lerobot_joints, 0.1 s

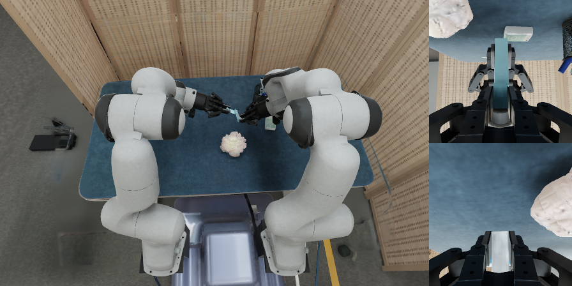R joints -2 19 3 -130 70 129 -4, 519 -101 112, 7 74 -67, -100 10 0, 18. L joints -13 25 8 -120 -80 105 -82, 526 -19 179, -8 -93 -36, 100 -9 0, 16. Camera -148 20 1126, 46 1 -89, 0 -100 -2
{"right_j1.pos": -1.7, "right_j2.pos": 18.8, "right_j3.pos": 3.0, "right_j4.pos": -130.4, "right_j5.pos": 69.7, "right_j6.pos": 129.3, "right_j7.pos": -4.4, "right_grip.pos": 21, "left_j1.pos": -13.2, "left_j2.pos": 24.5, "left_j3.pos": 7.6, "left_j4.pos": -120.2, "left_j5.pos": -80.3, "left_j6.pos": 104.8, "left_j7.pos": -82.0, "left_grip.pos": 19}

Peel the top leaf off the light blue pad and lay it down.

{"right_j1.pos": -1.7, "right_j2.pos": 18.8, "right_j3.pos": 3.0, "right_j4.pos": -130.4, "right_j5.pos": 69.7, "right_j6.pos": 129.3, "right_j7.pos": -4.4, "right_grip.pos": 0, "left_j1.pos": -13.9, "left_j2.pos": 24.6, "left_j3.pos": 7.4, "left_j4.pos": -120.0, "left_j5.pos": -80.0, "left_j6.pos": 106.5, "left_j7.pos": -82.5, "left_grip.pos": 19}
